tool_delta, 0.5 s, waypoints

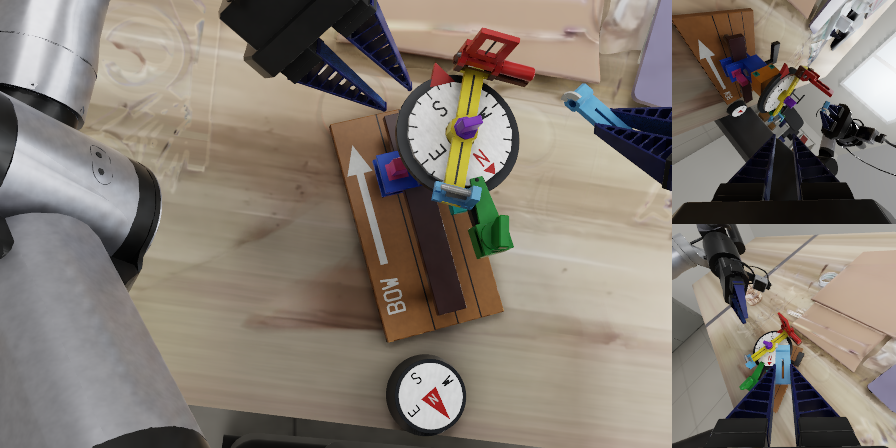R 294 597 186, -67 59 45, 70 31 64, 21. L 118 621 214, 78 45 -44, 62 -67 42, 27. Camera 847, 12 98 16, 99 -12 0

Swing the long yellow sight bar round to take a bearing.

R500500499500500500479 L520529511539495582501
